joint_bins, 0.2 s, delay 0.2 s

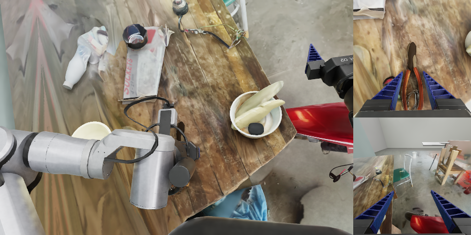R joints -25 -15 -9 -128 -16 71 -87, 542 -230 191, 96 12 -27, 13 -99 1, 103. L joints -76 61 -75 -135 53 86 -10, 340 137 19, 43 2 -90, 6 -100 0, 57. Camera 144 -2 714, 38 20 -90, 8 -98 -18

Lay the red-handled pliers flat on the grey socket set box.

128 128 128 128 128 128 128 255 128 127 128 128 128 129 126 0
